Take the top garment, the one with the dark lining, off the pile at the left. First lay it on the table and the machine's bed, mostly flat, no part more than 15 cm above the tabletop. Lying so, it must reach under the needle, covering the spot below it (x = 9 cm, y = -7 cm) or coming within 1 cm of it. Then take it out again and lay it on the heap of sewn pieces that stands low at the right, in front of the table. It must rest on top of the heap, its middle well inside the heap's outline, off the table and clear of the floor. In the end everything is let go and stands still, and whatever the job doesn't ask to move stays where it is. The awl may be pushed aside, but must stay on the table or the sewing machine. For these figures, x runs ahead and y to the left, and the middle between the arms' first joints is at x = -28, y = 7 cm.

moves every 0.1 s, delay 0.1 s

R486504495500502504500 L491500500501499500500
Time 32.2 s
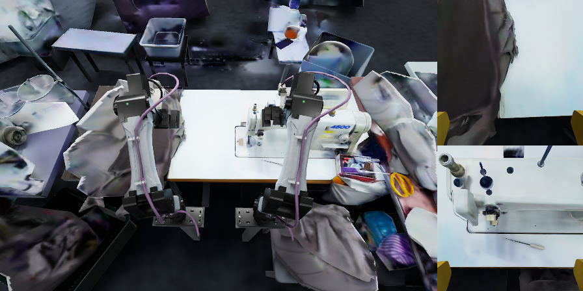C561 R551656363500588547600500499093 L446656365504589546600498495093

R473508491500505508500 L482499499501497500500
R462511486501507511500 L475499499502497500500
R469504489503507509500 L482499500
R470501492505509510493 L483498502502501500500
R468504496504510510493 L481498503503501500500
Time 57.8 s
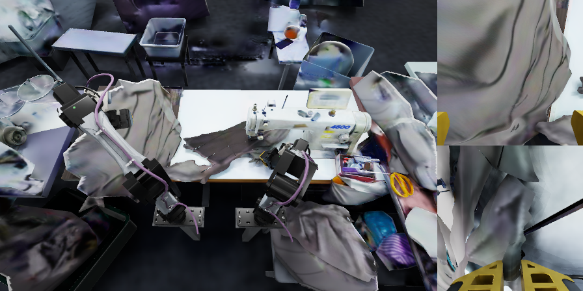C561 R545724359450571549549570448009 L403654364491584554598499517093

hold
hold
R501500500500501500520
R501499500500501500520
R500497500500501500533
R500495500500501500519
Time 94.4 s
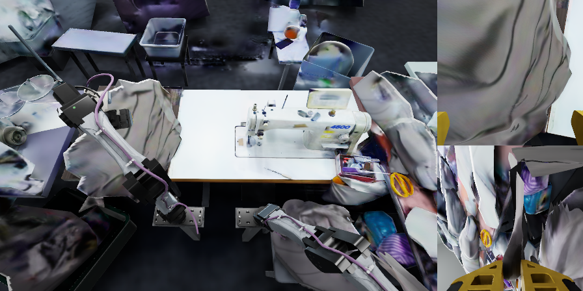C561 R631679221567566535440575473009 L403654364491584554598499517093

R514533529508488498492
R516532535509487496492
R517532538510486495492
R516530537510486495492
R512527541510485496492
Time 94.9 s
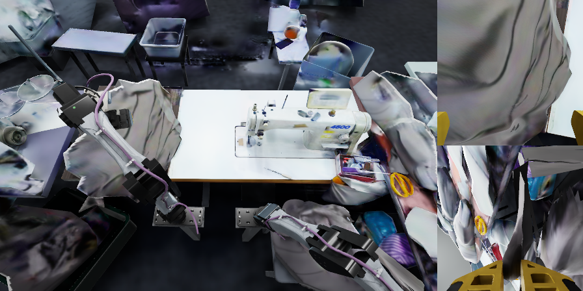C561 R634689232561562549445578470009 L403654364491584554598499517093

R508526545510485497492
R504521539509488498492
R497516542508488500492
R490510545507487502492
R488507541507489503492
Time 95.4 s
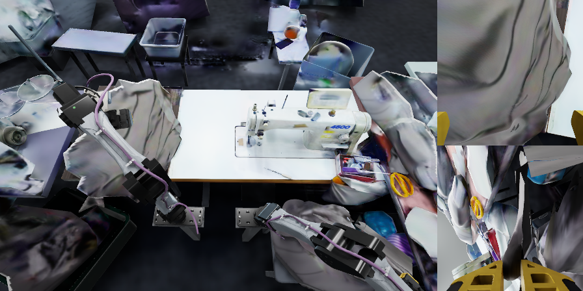C561 R636696244554559560451580465009 L403654364491584554598499517093

R481498544505489505492
R474490547504489507492
R471486546503490508492
R469483546501489509492
R469485543501490509492
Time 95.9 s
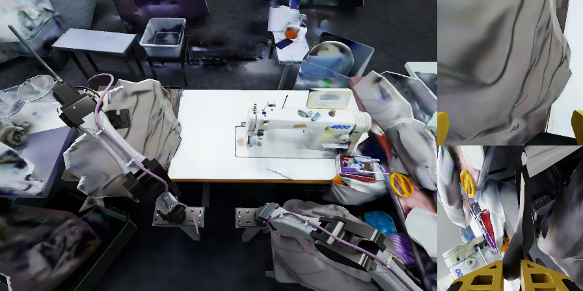C561 R632696256544560567453579460009 L403654364491584554598499517093

R469489540501491510492
R470491537502492510492
R476492528503494509492
R477495525503495508492
R477497523503496508492
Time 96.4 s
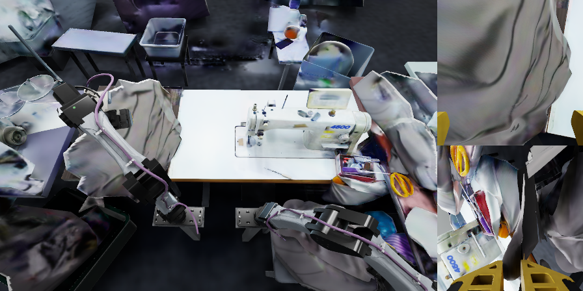C561 R627694264536563569453576455009 L403654364491584554598499517093

R476498524503496508492
R478497523503495507492
R479497523502495506492
R479498522502495507492
R478498522502495507492
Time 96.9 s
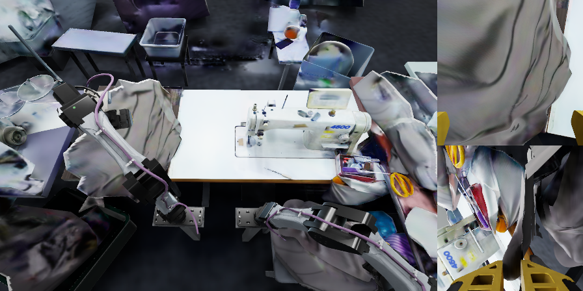C561 R624694267533564569452575454009 L403654364491584554598499517093

R480497520502496506492
R481498518503496506492
R483498517503497506492
R484498516503497506492
R484498515503497506492
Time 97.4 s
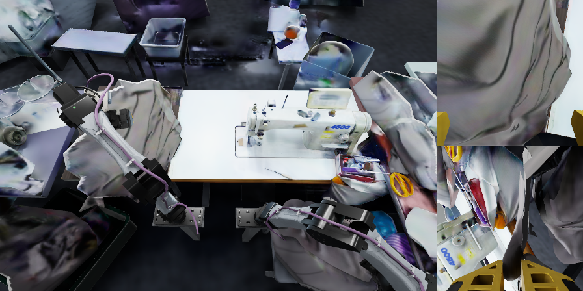C561 R622694268532564570453574453009 L403654364491584554598499517093

R485497515502497506492
R485497515503497506492
R486497514502498506492
R489498510502498506492
R492499505502499504492
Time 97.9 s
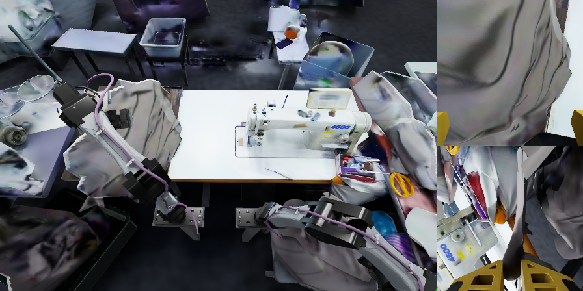C561 R619694272528565571451573452009 L403654364491584554598499517093

R497500501
hold
R502500499
R502500499
R502500499
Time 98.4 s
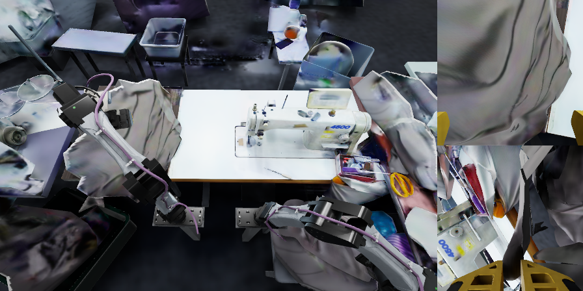C561 R618694273526565572451573452009 L403654364491584554598499517093

R502500499
R502500499
R502500499
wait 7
R486504499497499498492
R472507499494498496492
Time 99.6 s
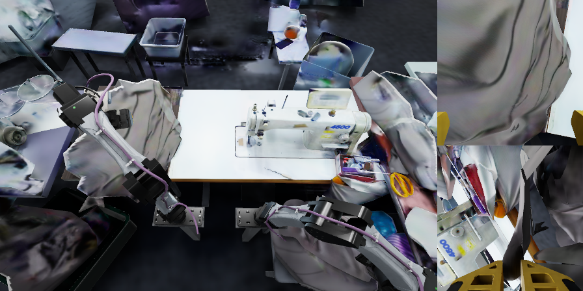C561 R618694273526564573450573453009 L403654364491584554598499517093

R470506499492497495492
R468503494488495492492
R465505493485493491492
R468508492486493492492
R464511492485492493492
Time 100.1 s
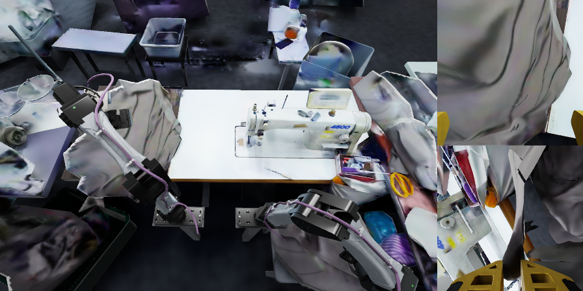C561 R605695275529566570454573450009 L403654364491584554598499517093

R462512492484491492492
R466512493485492494492
R465511493485492494492
R466511492485492494492
R465512492485492495492
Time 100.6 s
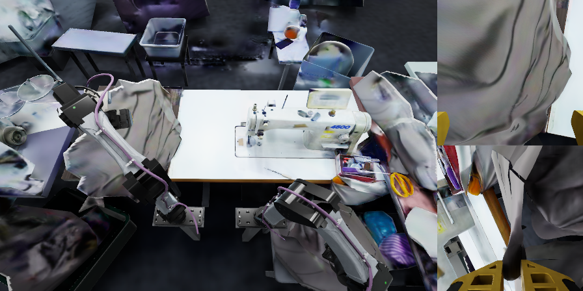C561 R592697275532570564462571441009 L403654364491584554598499517093

R475510493487492497492
R478509494488492498492
R479509494490493498492
R478510494490494499492
R480508494490494499492
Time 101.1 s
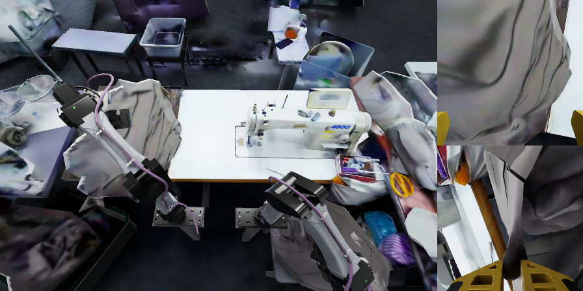C561 R585699274533573559467568434009 L403654364491584554598499517093

R482507496491494500492
R483507496492494500492
R483507496493495501492
R483507497493495501492
R483507497493495501492
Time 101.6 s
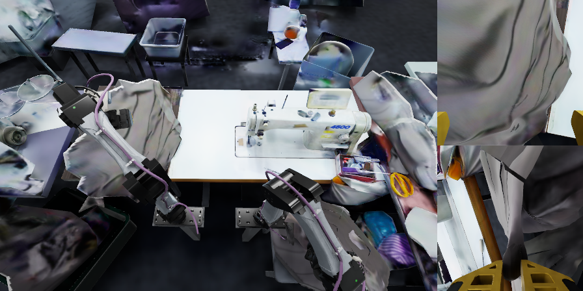C561 R581700273535575557471566431009 L403654364491584554598499517093

R486506498494495502492
R488505498495495503492
R490505498496496503492
R490505498496496503492
R490505498496496503492
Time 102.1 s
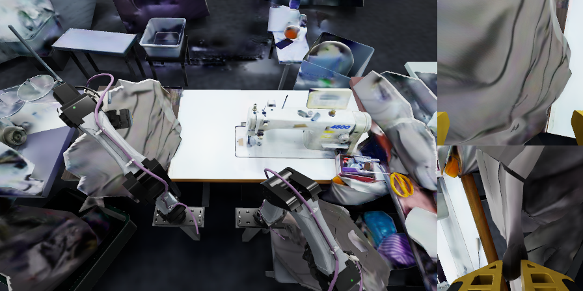C561 R580700273535575556472565429009 L403654364491584554598499517093

R491505499496496504492
R492504499497497504492
R494503500498498503492
R496501500
R497501501
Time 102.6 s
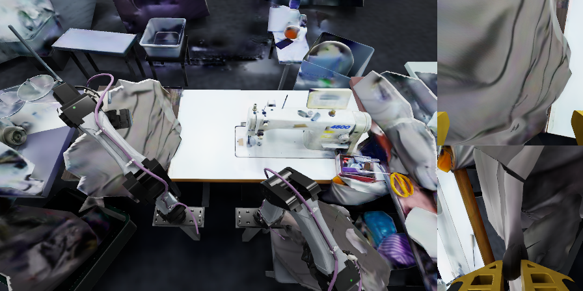C561 R578701273532578554472562427009 L403654364491584554598499517093

hold
hold
hold
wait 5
R514502497502498500492
R528506493504496500492
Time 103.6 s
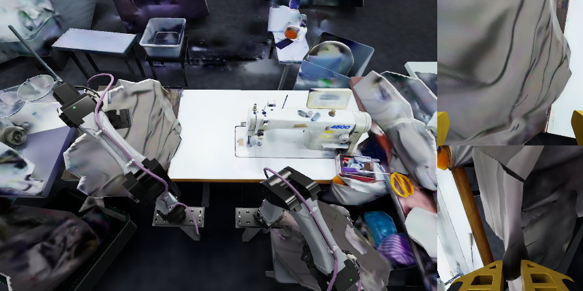C561 R578701273531578554472562426009 L403654364491584554598499517093

R529506491504497500492
R540506486503497499492
R548506483502498497492
R545505483502499496492
R549507483503500495492
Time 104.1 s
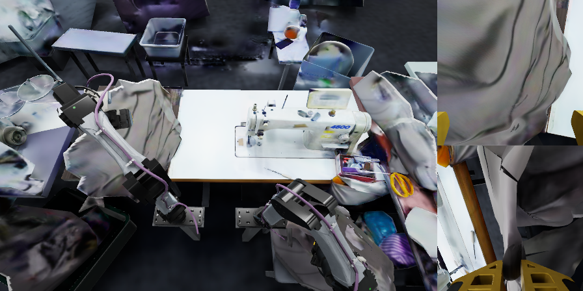C561 R586704271520575562476566428009 L403654364491584554598499517093

R552507483503500495492
R548506486503501495492
R551507487504501495492
R553507487505501495492
R548506488505501495492
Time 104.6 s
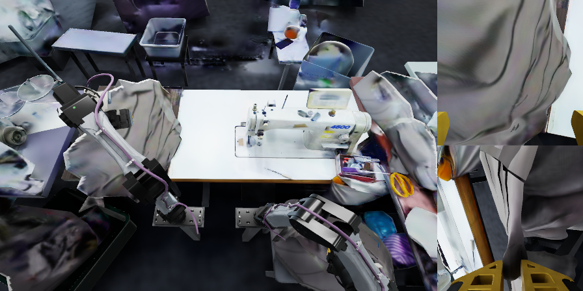C561 R599707265517574565480568429009 L403654364491584554598499517093

R548506489506500496492
R548507488506499496492
R540505491505500497492
R535507489504499495492
R531506485502497493492
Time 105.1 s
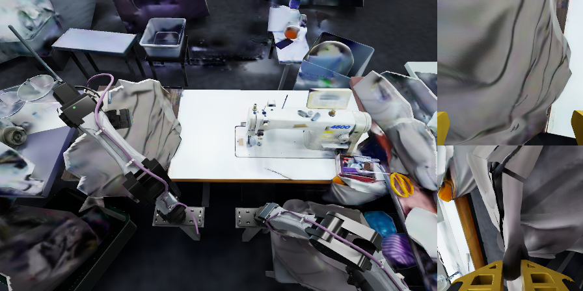C561 R611711260516572568485569430009 L403654364491584554598499517093

R532507475498495488492
R527509473496495486492
R519508476496495487492
R516507482497497490492
R515508481497498491492
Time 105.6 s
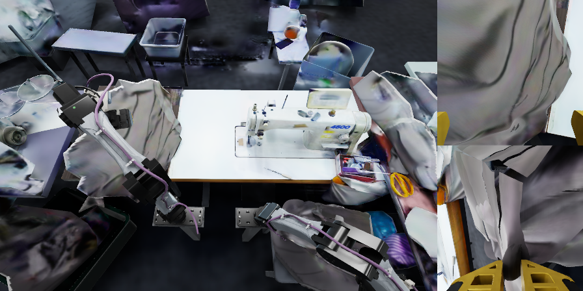C561 R617712252519573565498567425009 L403654364491584554598499517093

R514509482496499492492
R515509481496499492492
R515509481496499492492
R516509480495499492492
R515510480495499492492
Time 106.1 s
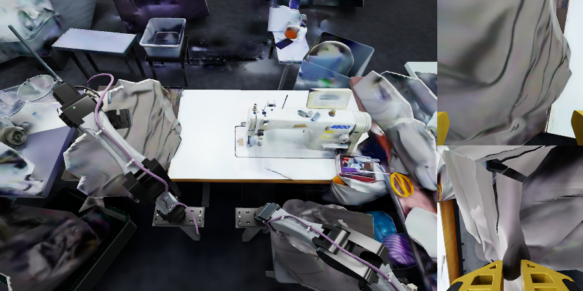C561 R618713249521574564504564424009 L403654364491584554598499517093

R515510480495499492492
R516510480495499492492
R515510482496500493492
R515509485497501494492
R514508487497501494492
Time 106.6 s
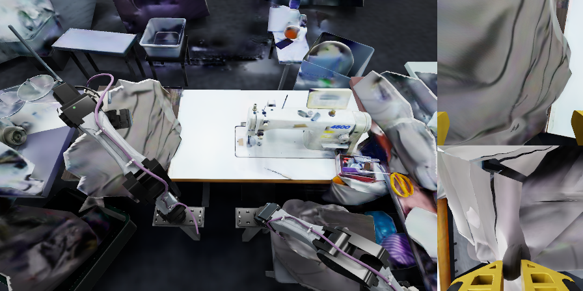C561 R618713246522575563508562422009 L403654364491584554598499517093

R514508488497501495492
R514508488497502495492
R514508488497502495492
R513507489498502495492
R510505492499502496492
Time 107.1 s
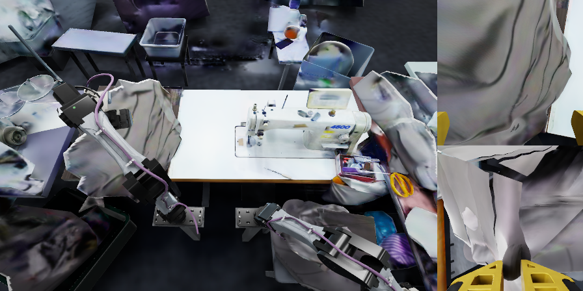C561 R620715244523576561510561421009 L403654364491584554598499517093

R507502496500501497492
R505499499
R504498501
R503498502
R501498503
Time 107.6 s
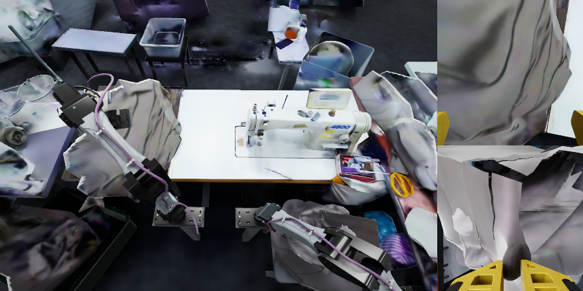C561 R621716243525576560510559420009 L403654364491584554598499517093

R501499502
R500499502
R500499502
hold
hold
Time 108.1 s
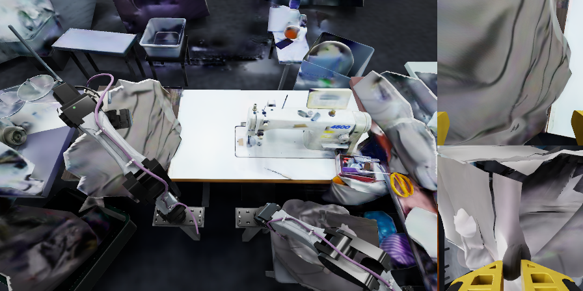C561 R622716243526575560511560421009 L403654364491584554598499517093

hold
hold
hold
hold
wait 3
R492509504501503503492
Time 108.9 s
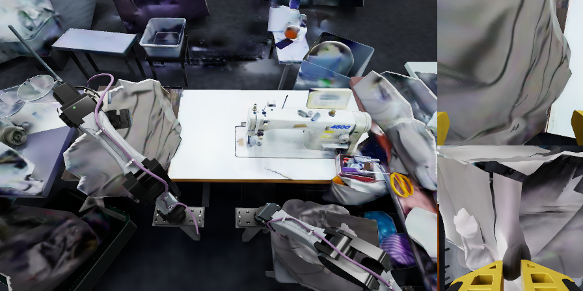C561 R622716243526575560511560421009 L403654364491584554598499517093

R484518507503505504492
R477526510504507506492
R474526509503508506492
R475522506501508504492
R476519507500508504492
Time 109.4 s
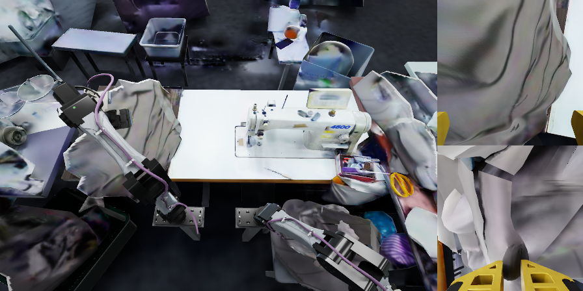C561 R614727247526571565499567426009 L403654364491584554598499517093

R477519508500507504492
R475521510501507505492
R475522510501506506492
R476520510501505506492
R480516509500504506492
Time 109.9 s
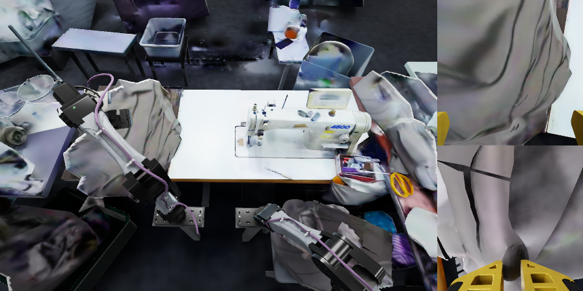C561 R606735250530569566489571430009 L403654364491584554598499517093

R485509505499502505492
R486508504499502504492
R486508503499502504492
R485509504499502504492
R485509504499502505492
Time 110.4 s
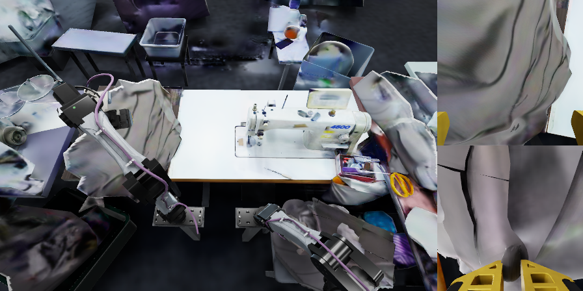C561 R603739252531569566485572432009 L403654364491584554598499517093

R486508504499502504492
R486509504499502505492
R485509504500502505492
R487507503500501504492
R489505503499500504492
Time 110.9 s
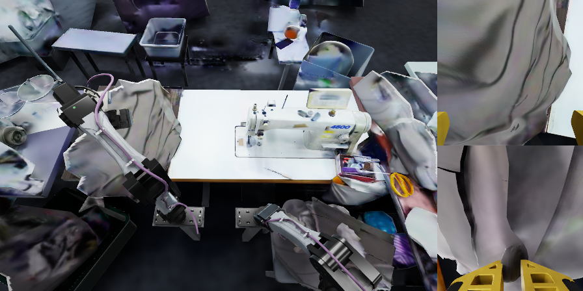C561 R601741253532569565482572433009 L403654364491584554598499517093

R490505503499500504492
R490505503499500504492
R491505503499500504492
R491504503499500504492
R492503503499499504492
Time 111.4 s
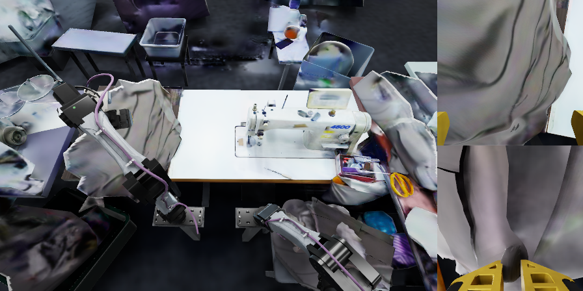C561 R601742253532569565481572433009 L403654364491584554598499517093

R493502501499499503492
R495501500
R497500499
R498499499
hold
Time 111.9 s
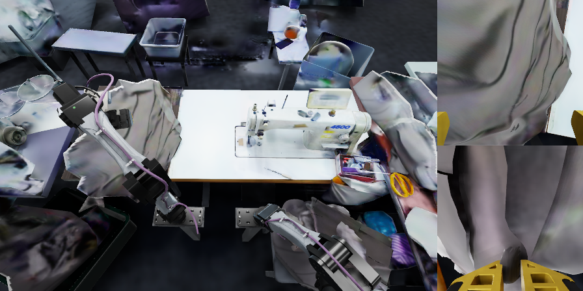C561 R599743254530569566479572433009 L403654364491584554598499517093

hold
R500498499
R500498499
R500498500
R501498500
R501498500
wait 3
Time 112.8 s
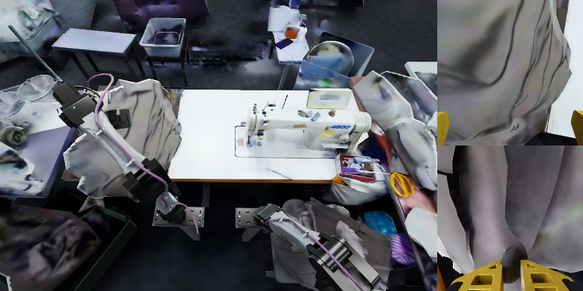C561 R599742254529570565479571433009 L403654364491584554598499517093

hold
hold
R501499500500500499524
R500499501500500500524
R501499501500500499518
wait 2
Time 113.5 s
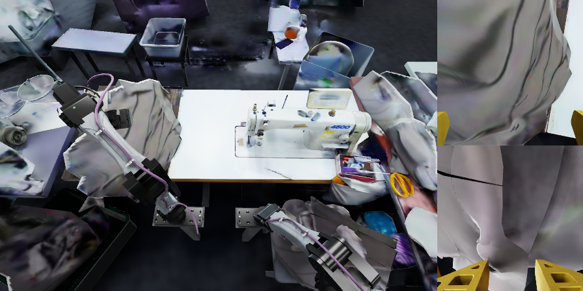C561 R599742254529570565479571432032 L403654364491584554598499517093

hold
R501499499500500500514
R500498498500500500514
R498494494500500500507
R497490490
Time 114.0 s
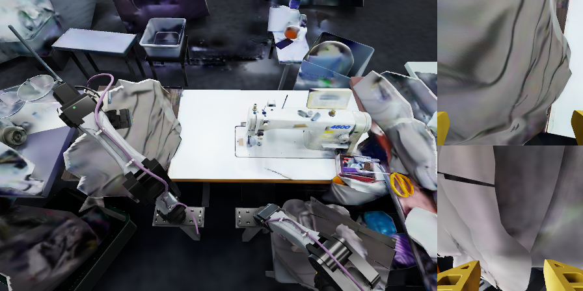C561 R599742254529570565480571432046 L403654364491584554598499517093

R493477481
R490465472499501500500
R490454474495503500500
R490448483493505501500
R493443498490507503500
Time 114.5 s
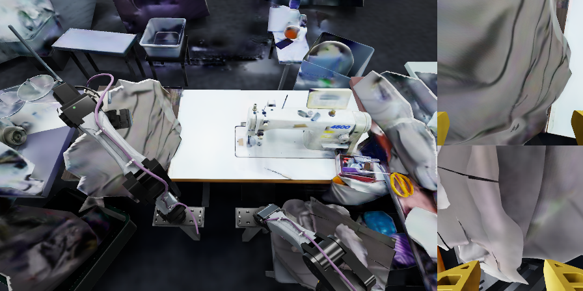C561 R596731245534573559479568429046 L403654364491584554598499517093

R496442506488511504500
R496444514487515505500
R499446517487518506500
R502448516486519506500
R504449513485520506500
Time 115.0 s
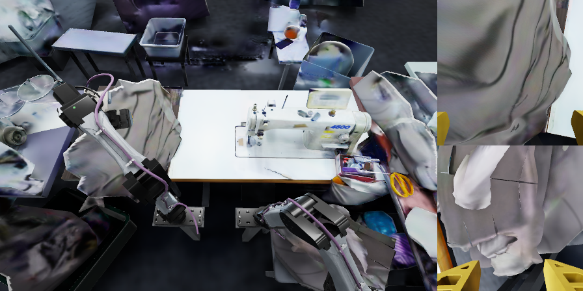C561 R596704249542584535469550419046 L403654364491584554598499517093

R504451511485521506500
R503451509485522505500
R503449507484523505500
R504443502482524504500
R505458495486520502500
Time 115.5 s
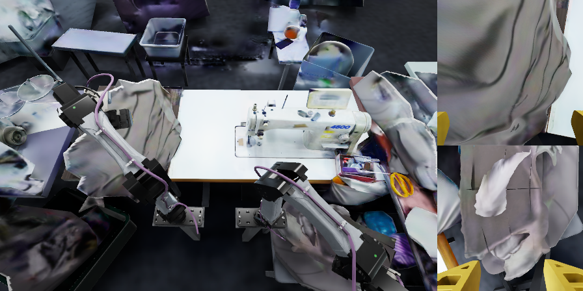C561 R597683257543590509452531418046 L403654364491584554598499517093

R503477490492516501500
R502494487496512502500
R504498487497508502500
R507496488497505500500
R508496489497504499500
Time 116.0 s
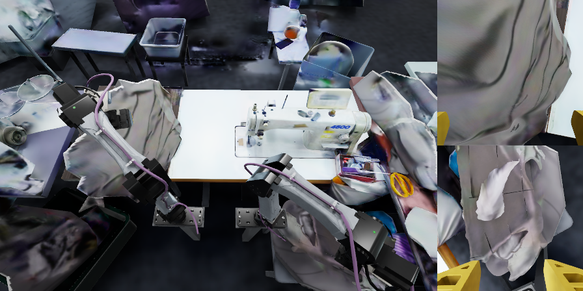C561 R595678258541591500443526422046 L403654364491584554598499517093

R509495490497503499500
R508496492497501498500
R507496494497500498500
R505497495498500498500
R505497496498500498500
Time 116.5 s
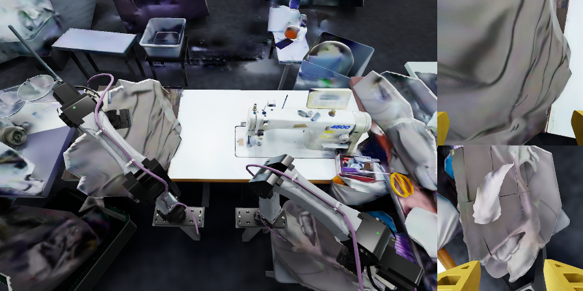C561 R596678256540592498440525424046 L403654364491584554598499517093

R504498497
R503499498
hold
hold
hold
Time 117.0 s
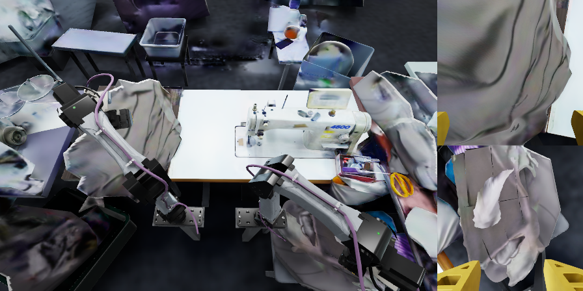C561 R597677255541591497441524423046 L403654364491584554598499517093

hold
hold
hold
hold
hold
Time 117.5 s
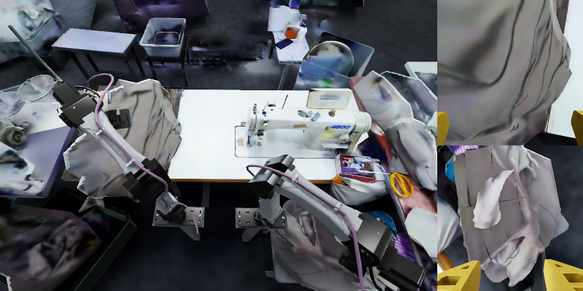C561 R597677255541591497441524423046 L403654364491584554598499517093

hold
hold
hold
hold
hold
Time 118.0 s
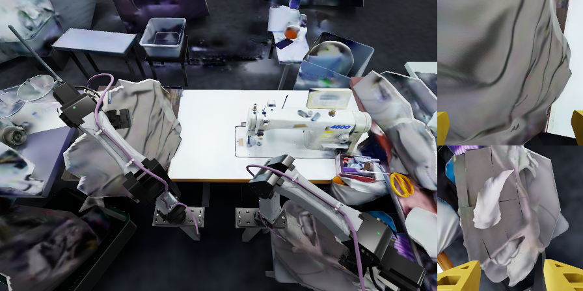C561 R597677255542591497441524423046 L403654364491584554598499517093

hold
hold
hold
hold
hold
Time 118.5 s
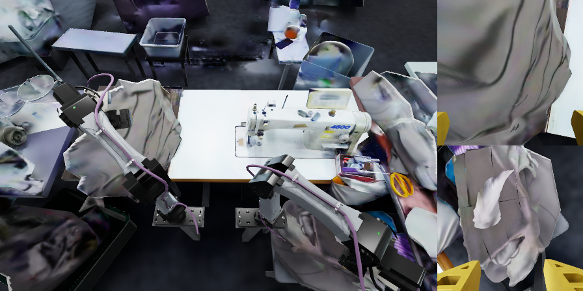C561 R597677255542591497441524423046 L403654364491584554598499517093

done
